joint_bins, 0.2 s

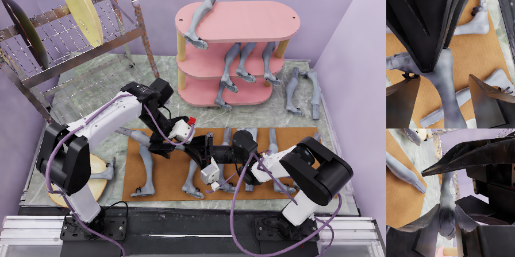R joints 40 93 23 66 -49 -76, 225 26 154, 1 100 -5, 28 4 96, 21. L joints -33 98 79 -65 38 76, 232 62 135, -26 -57 -78, -92 38 2, 71. Camera -184 19 944, 52 -2 -86, 0 -100 3

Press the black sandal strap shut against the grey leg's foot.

128 128 128 128 128 128 0 125 127 127 131 128 124 210
